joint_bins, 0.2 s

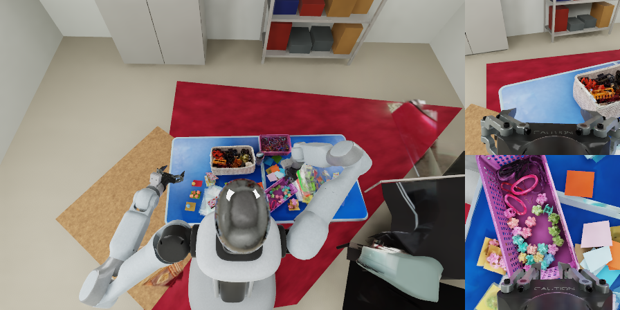R joints 45 53 -126 83 36 2 -44, 407 -317 79, -17 4 -98, 93 34 -15, 28. L joints 102 -39 -54 -126 -51 32 2, 417 316 242, 77 -24 -59, -30 -95 -1, 101. Camera -117 35 1432, 46 -2 -89, 0 -100 2

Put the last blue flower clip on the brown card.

124 127 132 126 125 127 128 68 128 128 128 128 128 128 128 255
